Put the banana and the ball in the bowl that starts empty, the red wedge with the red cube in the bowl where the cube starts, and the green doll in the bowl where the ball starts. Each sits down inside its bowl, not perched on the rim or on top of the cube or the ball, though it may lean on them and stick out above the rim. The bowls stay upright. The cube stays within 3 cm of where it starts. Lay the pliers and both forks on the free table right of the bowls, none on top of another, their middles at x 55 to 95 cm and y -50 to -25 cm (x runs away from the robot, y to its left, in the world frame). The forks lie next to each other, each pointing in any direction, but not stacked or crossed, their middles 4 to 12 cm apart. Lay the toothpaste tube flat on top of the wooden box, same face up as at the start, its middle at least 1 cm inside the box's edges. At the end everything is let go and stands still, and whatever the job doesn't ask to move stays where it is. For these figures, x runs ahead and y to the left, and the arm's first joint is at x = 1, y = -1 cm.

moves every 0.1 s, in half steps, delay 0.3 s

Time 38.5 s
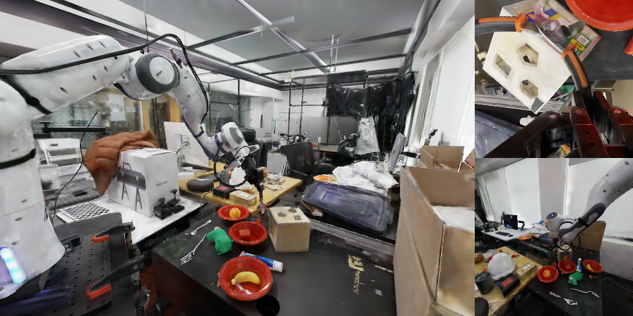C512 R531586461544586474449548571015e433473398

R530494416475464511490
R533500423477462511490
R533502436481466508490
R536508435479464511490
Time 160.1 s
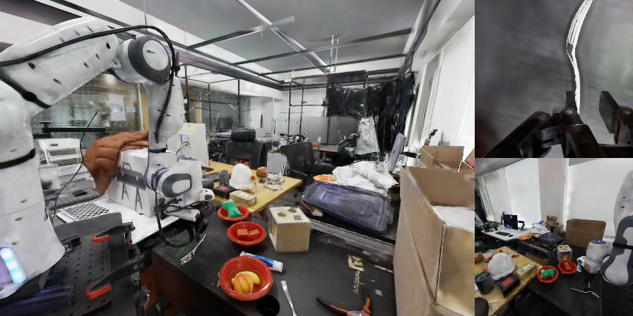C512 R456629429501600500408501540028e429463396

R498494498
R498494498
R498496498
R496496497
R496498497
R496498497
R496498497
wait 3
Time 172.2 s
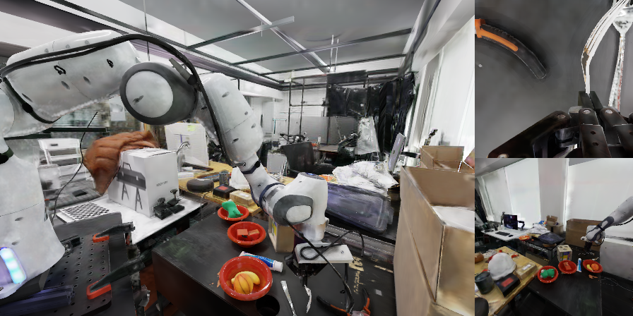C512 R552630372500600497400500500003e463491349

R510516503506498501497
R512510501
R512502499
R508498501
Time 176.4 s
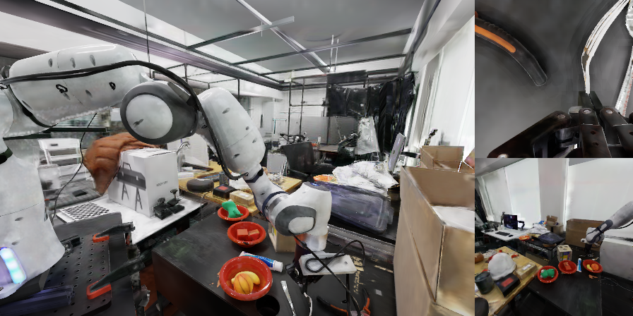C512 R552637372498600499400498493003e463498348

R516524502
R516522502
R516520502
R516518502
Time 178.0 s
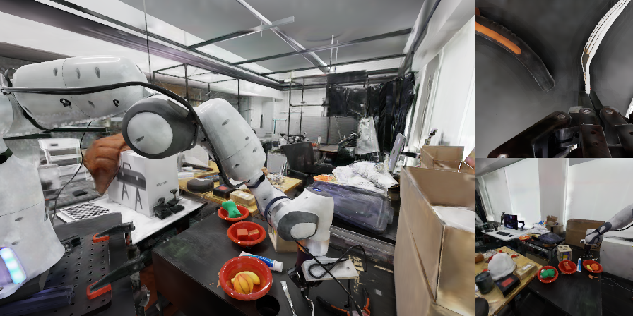C512 R553640372497600500400497491003e463504348

R502502498500500500517
R500502498500500500517
R500500496500500500515
R504492498500500500505
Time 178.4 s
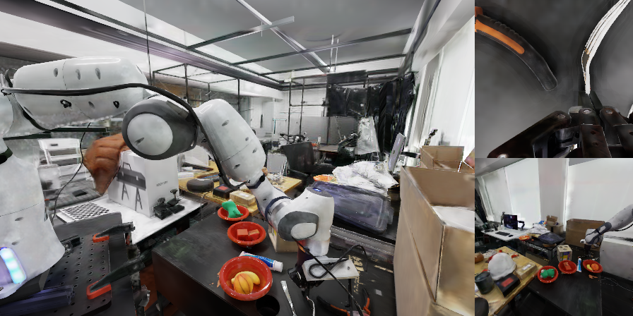C512 R554640372498600500400498491004e463505348

R504492498
R504492498
R502492498
R502492500
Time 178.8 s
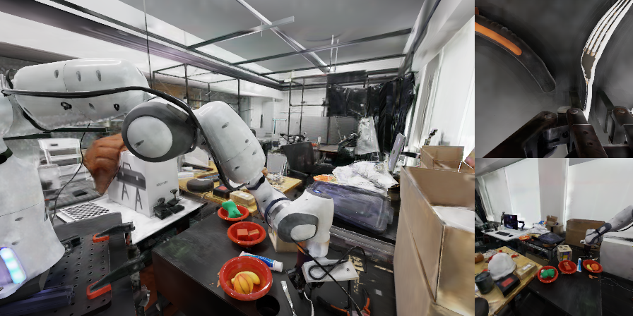C512 R553641372498600500400498491020e463506348

R500494500
R498494502
R498496500
R496496500
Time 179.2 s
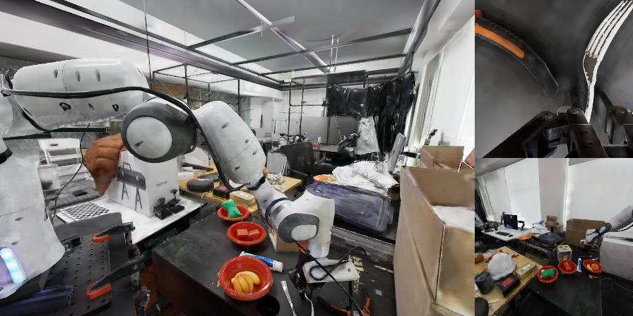C512 R554641372498600500400498492020e463506348

R498496498
R498496498
R498496498
R498496500
R498496500
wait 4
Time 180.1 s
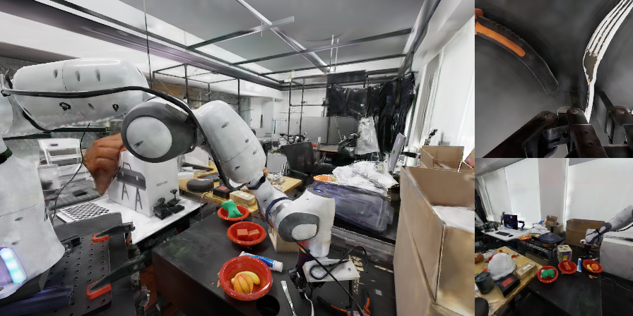C512 R554641372498600500400498492020e463505348

hold
R498480500
R498462500
R491444509500488502500
R482436518501474506500
R470438534503462510500
R461444543505456511500
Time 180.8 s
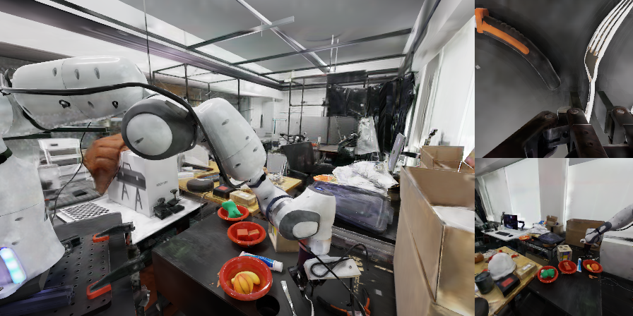C512 R555638372498600500400498491020e463504348

R455456548506452513528
R455464548508450513528
R457472547508448513524
R459476547510448513516
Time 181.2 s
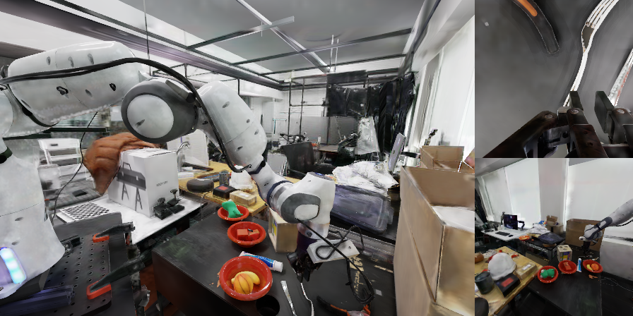C512 R552629378494600500404494473022e463496349

R459480547511450511506
R462482549511450511500
R462486549513450510500
R463488547513452510500
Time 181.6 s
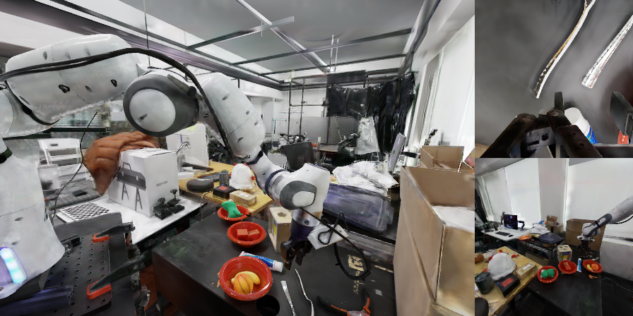C512 R546625386486599501415489448048e463493350

R474494533511466507500
R479498527509472505500
R481504522509476505500
R484506520507480505500
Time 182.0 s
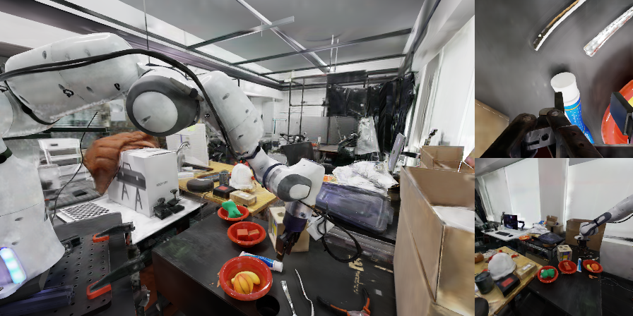C512 R540622395480598503432488428048e463492351

R486512518506482503500
R490516517506486503500
R492520515506488501500
R493524513504490502500
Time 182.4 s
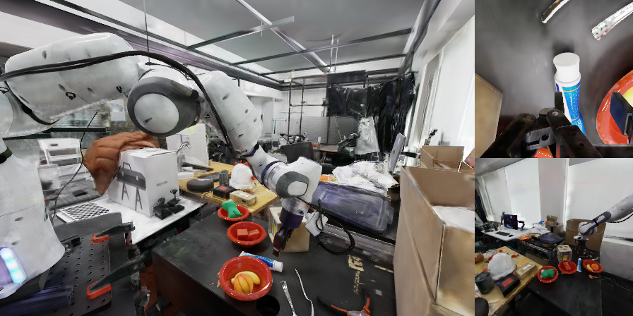C512 R537621398477597503442489419048e462492352

R495526513504492502500
R497526510504492502500
R501524510504494500500
R505522507
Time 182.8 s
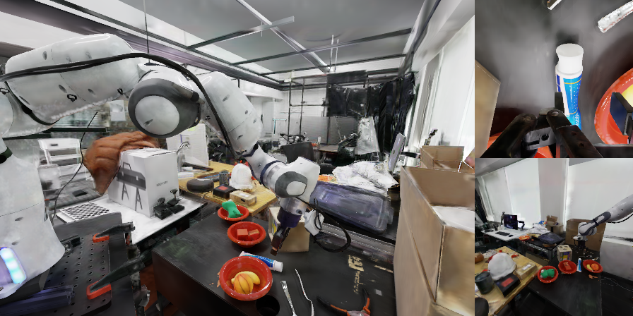C512 R535622400475597503448489415048e462492352

R507522507504496500500
R507520507
R509520507
R509518507
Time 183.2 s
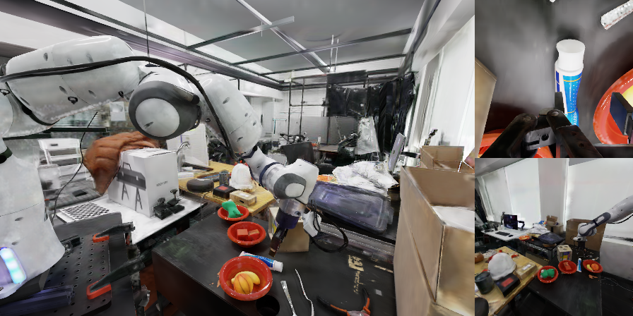C512 R533623400474597503451489414048e463493352

R511518507
R511516507
R511516507
R511516507
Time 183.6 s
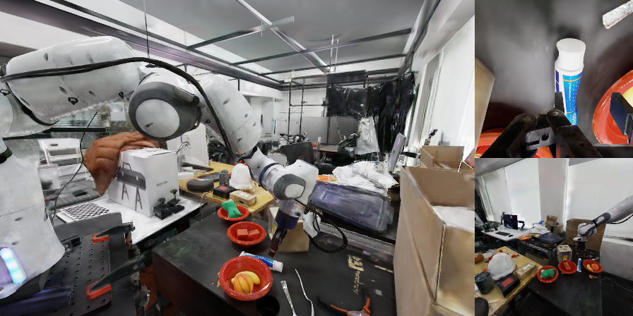C512 R533624400474596503452490413048e463494352

R511512505
R509508505
R504502503
hold
hold
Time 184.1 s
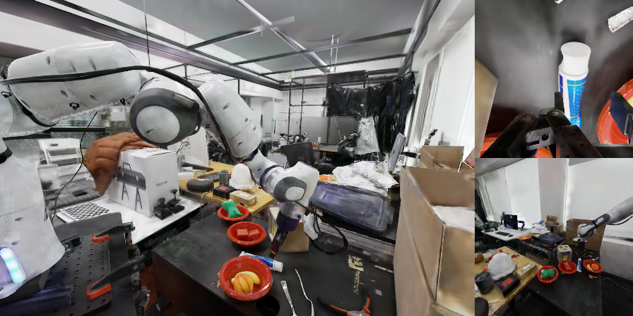C512 R534626401474596504451491413048e463496352

R498496500
R498498498
R498498496
R498498496
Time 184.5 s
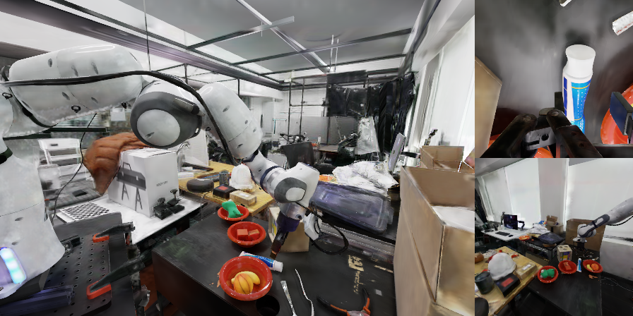C512 R535626401475597505451491413048e463497353

R498498496
R498498496
R498498496
R498498496
R498498496
R498498496
R498498496
R498498496
R498498498
R498498498
hold
R500516500
R502536502
R500550504
R499560506
R503556510
R507552511
R514544512
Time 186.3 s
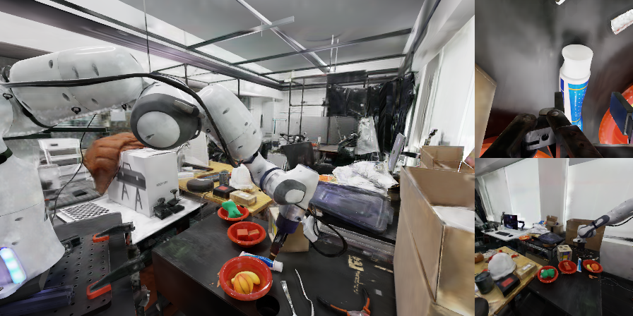C512 R533628401473596504451490413048e463498353

R518538512501498494500
R518534512501498494500
R518534512501498494500
R518532512501498494500
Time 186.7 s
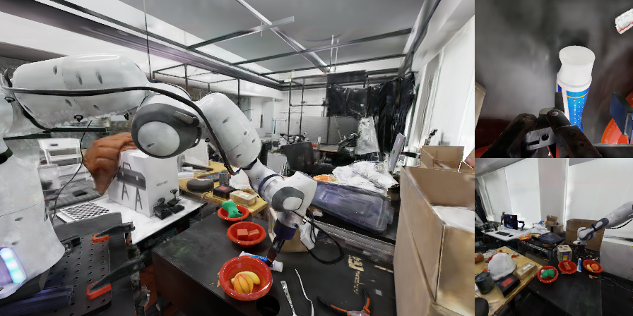C512 R531633401472596504451489413048e462502353

R518530512501500494500
R513528508501500494500
R511526507501500494500
R511524507501500494500
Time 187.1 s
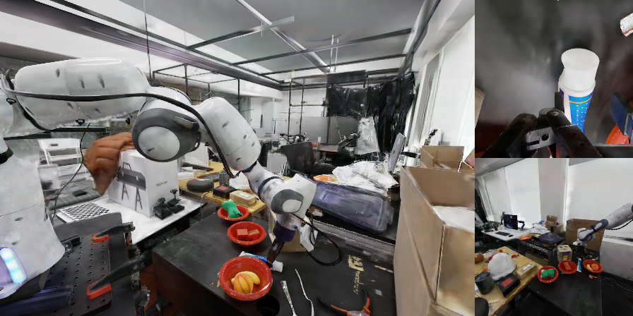C512 R531636401471596504452489413048e462504354

R513522508501500492500
R513522508501500492500
R513520508501500492500
R511520509501500494500
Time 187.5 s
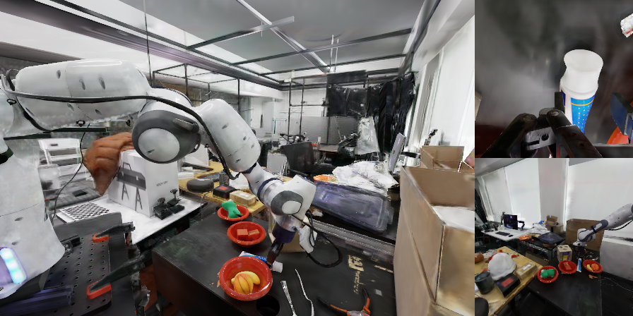C512 R530636401471596504452489413048e462505354

R511520511501500494500
R509518509
R509512507
R509506505
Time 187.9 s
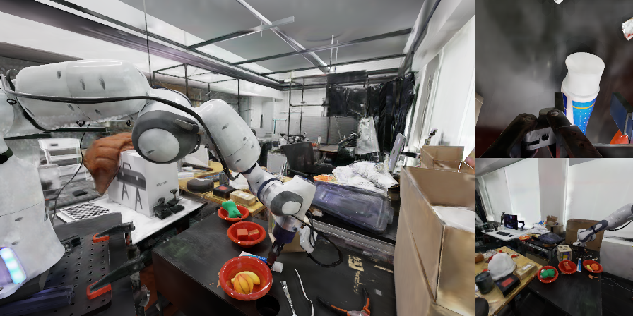C512 R531637401472596504452490413048e462505354

R508502501
R506498501
R504498500
hold
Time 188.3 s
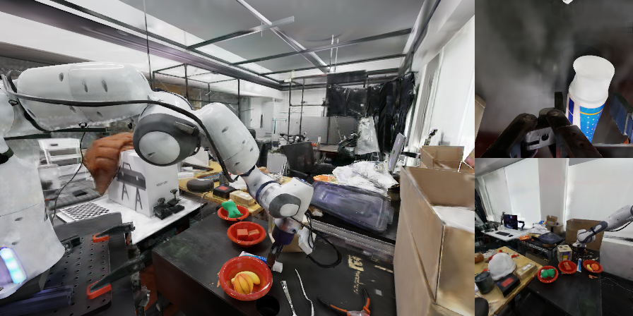C512 R531639402474597504452491413048e462506355

hold
R496500500
R496500500
R496498500
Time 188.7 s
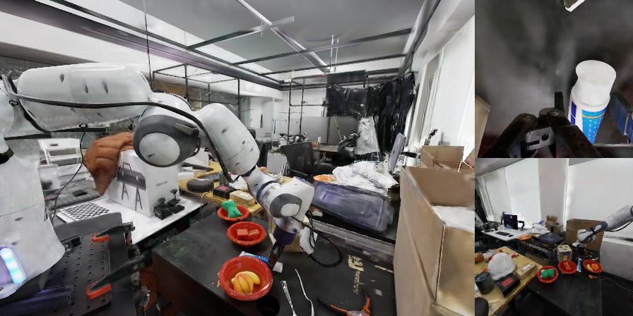C512 R532639402475597504451491413048e462507355

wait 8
R498496500500500500460
R498494500500500500460
R498494500500500500460
R498494500500500500466
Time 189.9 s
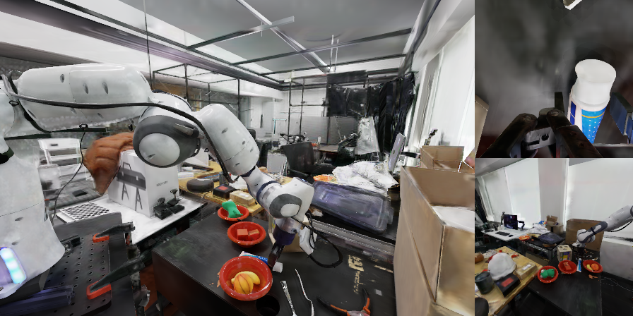C512 R532639402475597504451491413046e462507355

R498494500500500500474
R498496500500500500476
R498496500500500500476
R498496500500500500476
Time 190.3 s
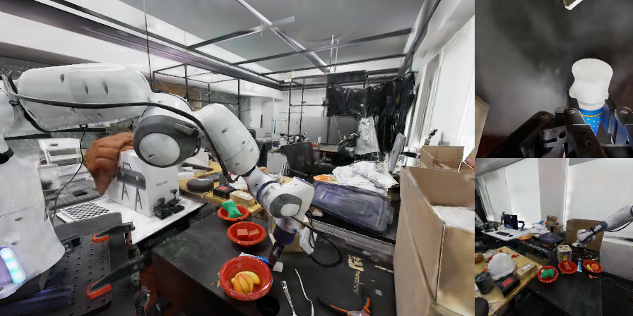C512 R532639402475597504451491413024e462507355

R498496500
R498496500
R498496500
R496496500
R496498500
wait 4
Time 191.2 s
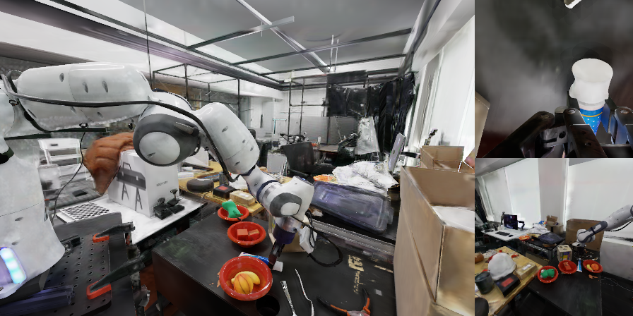C512 R532639402475597504452491413024e462506355

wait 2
R515486494
R527470491
R554442481
R574418475
R563394472500516500490
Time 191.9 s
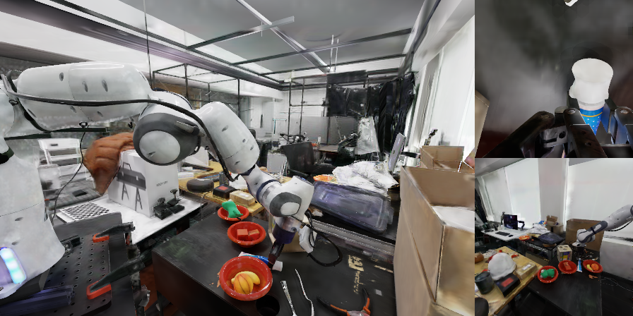C512 R532638402475597504452491413024e462506355

R545380472500530498490
R511378476500544498490
R483376480498550500490
R467380490498554498490
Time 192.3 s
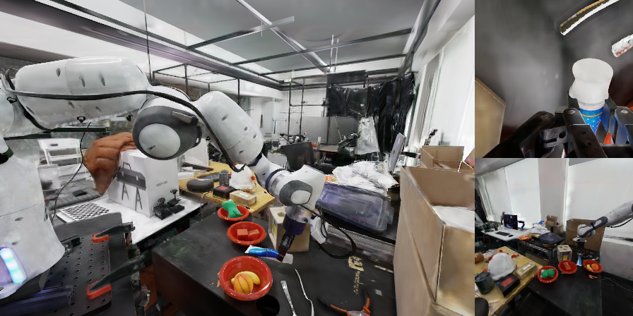C512 R541626399477597504448491415024e462501354

R460384499498554498490
R459390513498556498490
R465392524500556496490
R479402541500556496490
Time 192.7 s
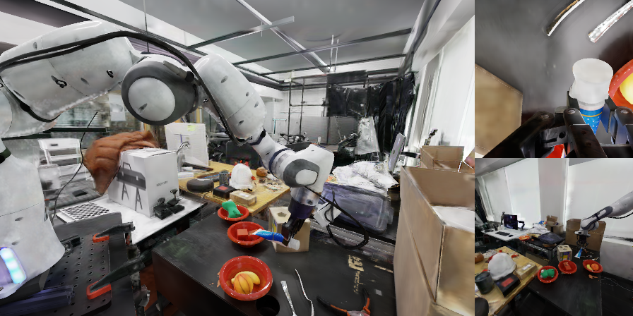C512 R543608396480597509428491431024e462485349

R493410555502556496490
R513430571502554498490
R528450583502554498490
R529472571502540496490
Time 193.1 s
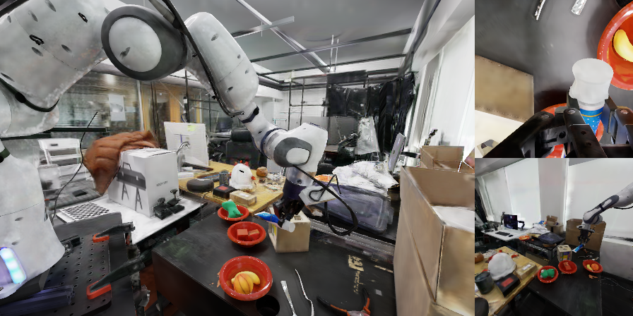C512 R540593399483598513412491454024e458468347

R543494573503538496490
R560506577503542496490
R562510567503536496490
R567522570504534498490
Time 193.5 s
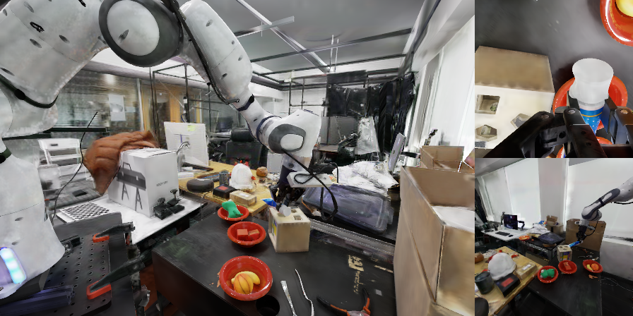C512 R540584408487598517403491477024e455463350

R567532568504532498490
R564536561504528498490
R559538555504524498490
R554538548506520497490
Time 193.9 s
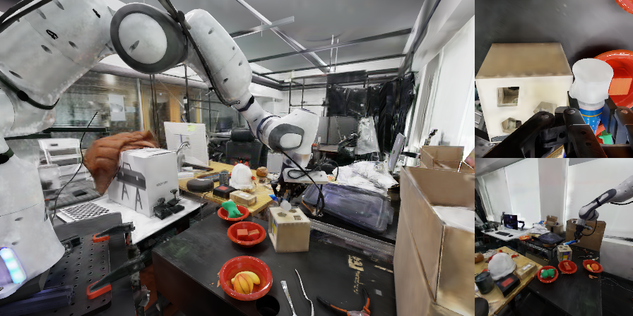C512 R545584416490598520401491495024e456466355

R549532542504516498490
R547530537503514496490
R542528533503512496490
R538524530503510496490
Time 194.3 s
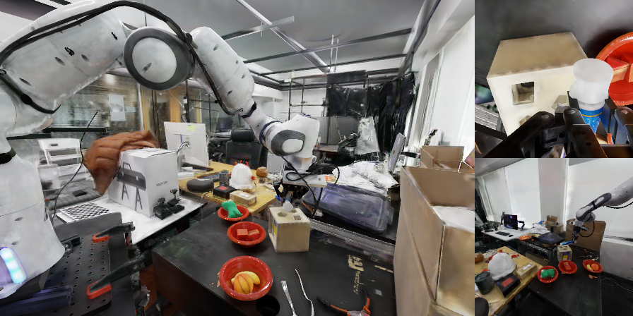C512 R549587422492597521401490506024e457473358

R536524528503510496490
R533524526503510496490
R533522526502508496490
R531522524502506496490
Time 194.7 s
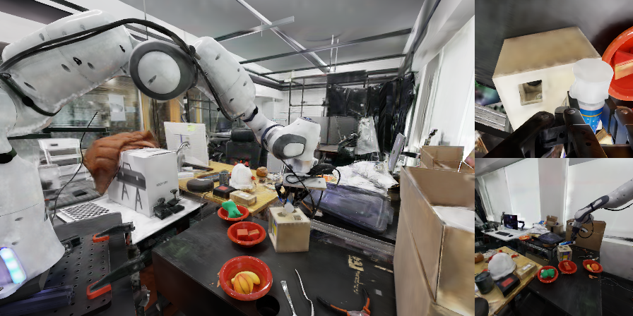C512 R551590424493597522401490511024e458477360

R529520523502506496490
R527518521502506496490
R524516519502504496490
R524514517
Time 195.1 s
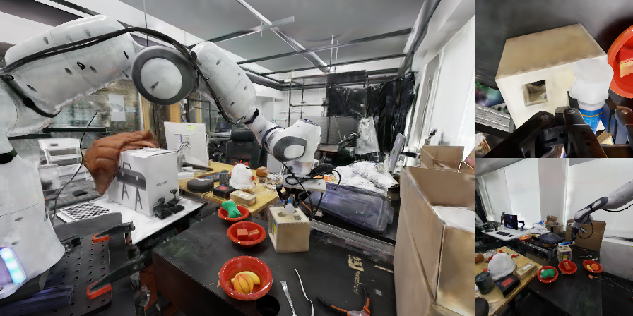C512 R552591425493597523401490513024e459479361

R524512517
R524512517
R524510515
R526502513
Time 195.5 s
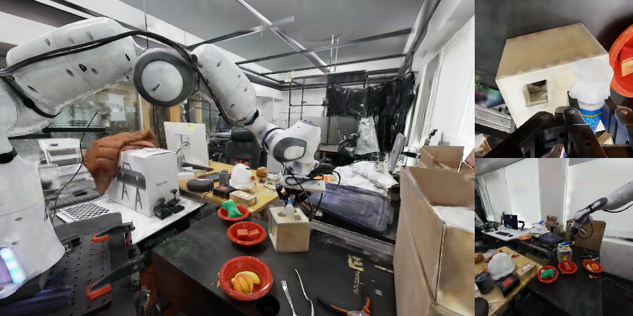C512 R552592425494597523402490514024e459480361

R525492507
R520486502
R512486499
R504492498
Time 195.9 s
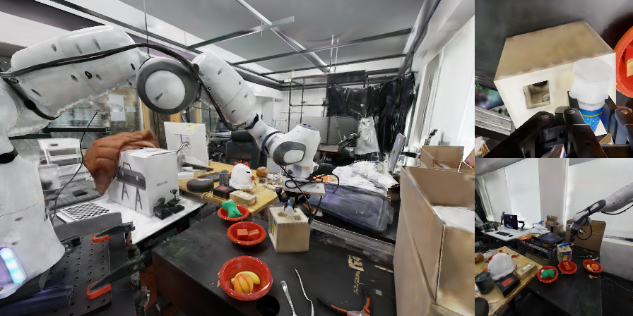C512 R553595427494597523402491515024e459483363

R496498497
R492500497
R492502497
R492502497
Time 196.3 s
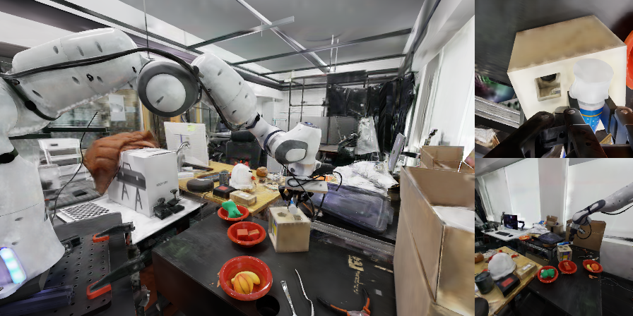C512 R556593428497597524401493516024e459485363

R492502497
R492500497
R494500497
R494498497
R496498497
R496496498
R498496498
R498494498
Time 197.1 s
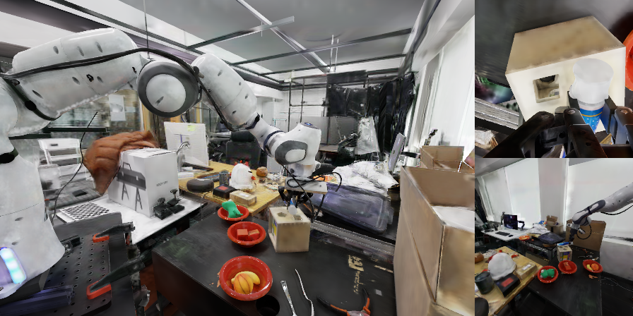C512 R556594428496597524402492515024e459485363

R498494498
R498494498
R498496498
R498496498
R498498498
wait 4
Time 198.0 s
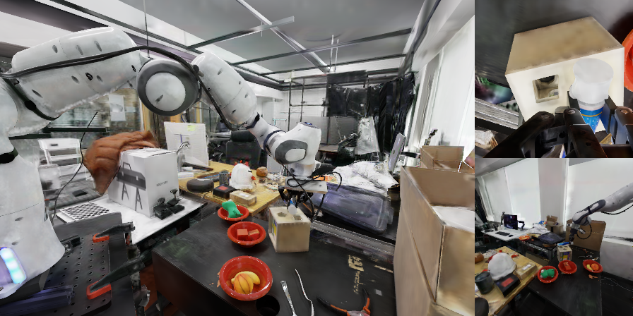C512 R556593427496597524402492515024e459484363

hold
R501514506504502500490
R503528508506502497490
R503528508508502497490
R509534509507502495490
R513538510509502493490
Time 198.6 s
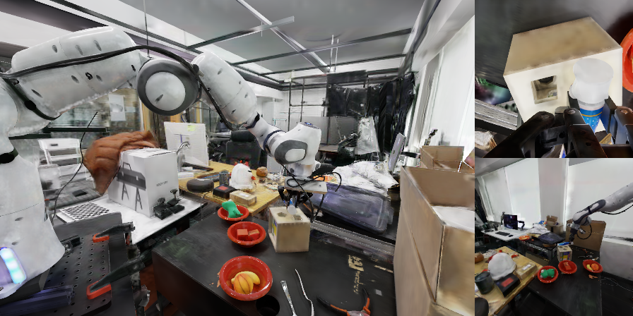C512 R555594427495597524402491516024e459484363

R516538514509502493490
R516536514509500493490
R516534514507500493490
R518528514507500493490
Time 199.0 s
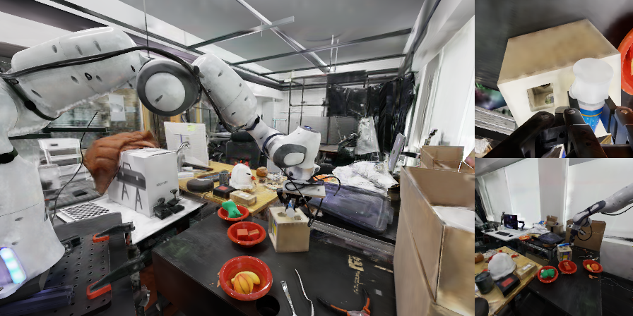C512 R554597427495597525402490517024e459484362

R518524514507500493490
R520524516507500493490
R520522516507500493490
R522522515505500493490
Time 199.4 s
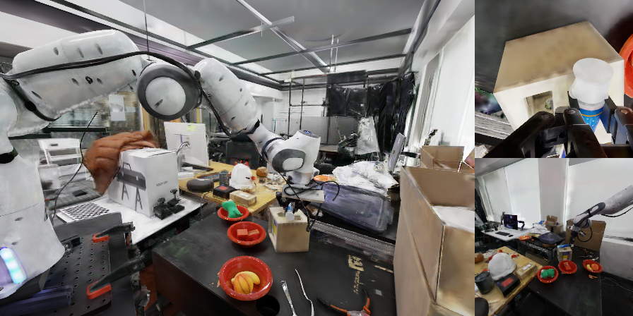C512 R553600427495597525402490517024e460486362

R522520515505500491490
R524520515505500491490
R524518515505500491490
R524516515505500491490
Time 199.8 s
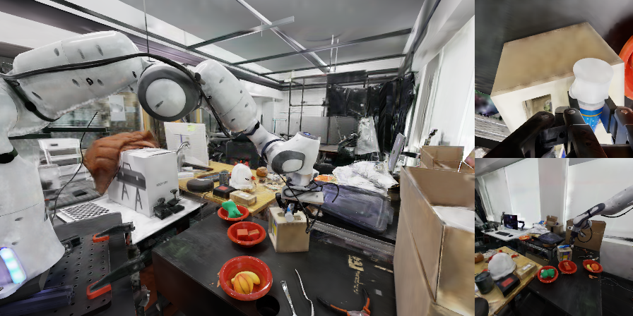C512 R553601427494596526402490517024e460487362

R524516515505500491490
R524514515505500491490
R520514512505498493490
R515512508
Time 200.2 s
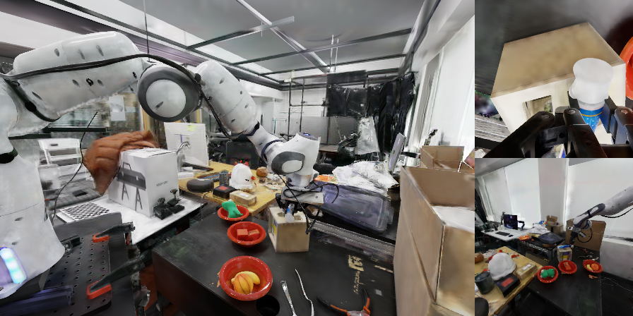C512 R553602427495596526402490517024e460487362

R511506505
R506500503
R504496502
hold
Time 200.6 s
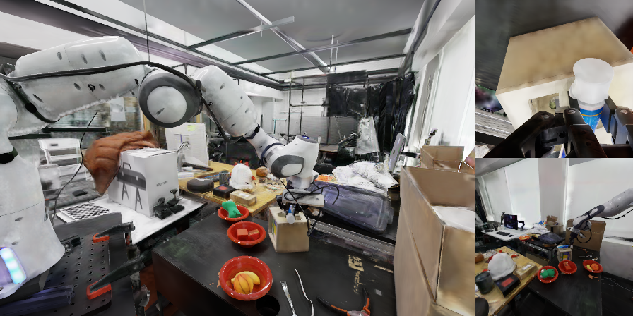C512 R555604428498596528402493517024e460490362

R498498498
R496500497
R496500497
R494500497
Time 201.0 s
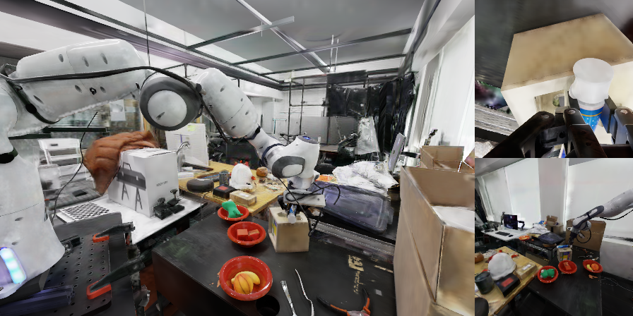C512 R556604429499596529402493517024e460491363

R494500497
R496500497
R496500497
R496500497
R496500497
R494500497
R496500497
R496500497
R496500498
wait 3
R498496500500502500526
R500496500500502500526
R500496500500502500526
